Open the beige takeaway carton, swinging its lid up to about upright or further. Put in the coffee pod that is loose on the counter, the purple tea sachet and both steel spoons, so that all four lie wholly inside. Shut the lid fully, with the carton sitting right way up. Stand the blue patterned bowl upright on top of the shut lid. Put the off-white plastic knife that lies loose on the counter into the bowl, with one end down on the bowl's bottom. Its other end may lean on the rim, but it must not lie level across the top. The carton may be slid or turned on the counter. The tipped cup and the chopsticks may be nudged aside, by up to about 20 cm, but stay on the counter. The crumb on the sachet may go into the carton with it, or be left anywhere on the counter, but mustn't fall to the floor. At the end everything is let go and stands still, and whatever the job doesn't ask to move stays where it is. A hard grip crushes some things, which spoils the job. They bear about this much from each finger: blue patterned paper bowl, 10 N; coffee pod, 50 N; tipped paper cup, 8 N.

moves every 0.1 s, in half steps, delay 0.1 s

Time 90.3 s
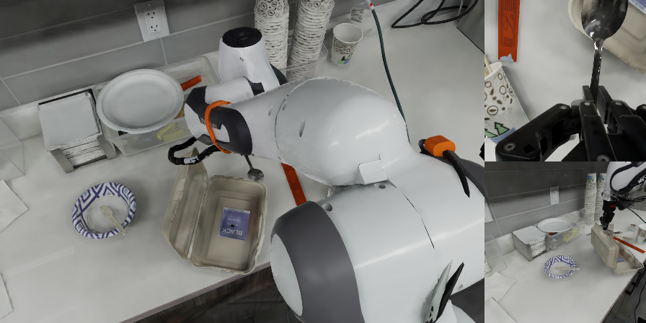C558 R503700378502600499405501467011e536580278

R508514308502578504490
R506530329502570504490
R503558377504548502490
R499580420502530502490
R494582456502516502490
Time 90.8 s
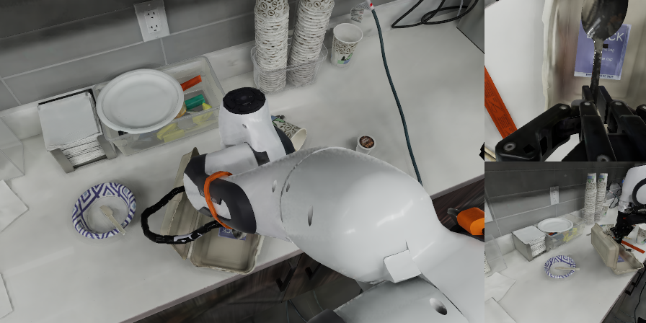C558 R504707350501600500401501510011e537575259

R492578479500508502490
R493564491
R496552496
R498530498
R500514498
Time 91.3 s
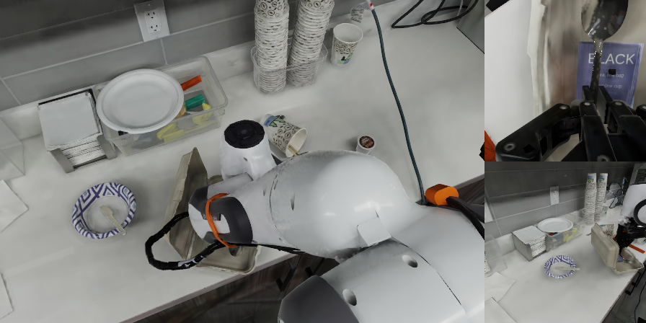C558 R503720346500600500401500515011e536576266

hold
R502494500
R502492500
R502494500
R502494500
R504494500
R504494502
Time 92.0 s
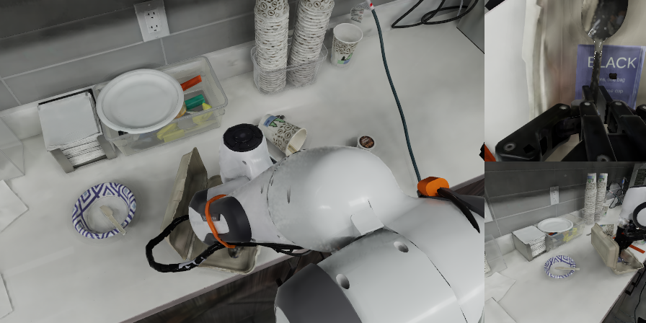C558 R502722346500600500401500515011e535576268

R504494502
R502494500
R502496498
R502498496
R502498496
